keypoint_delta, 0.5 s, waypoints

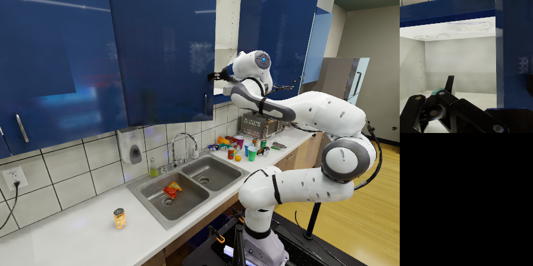R 84 115 1026, -41 29 86, -90 -1 -43, 88. Camera 907, 0 38 93, 100 0 0

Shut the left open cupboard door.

R431498639522484505508488516
